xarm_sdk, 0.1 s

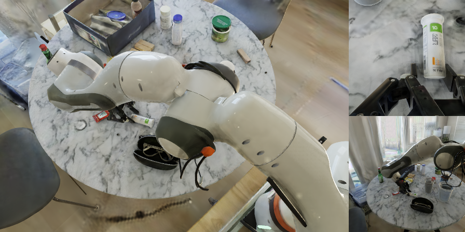R 582 134 14, -54 -33 -77, -51 86 -1, 41. Camera 163 288 844, 34 -29 -89, -65 -76 0
arm.set_servo_cartesian([582.2, 134.4, 13.8, -179.4, -39.4, -149.9])
arm.set_gripper_position(397)

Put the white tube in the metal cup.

arm.set_servo_cartesian([572.5, 139.3, 6.7, -180.7, -39.9, -150.0])
arm.set_gripper_position(10)
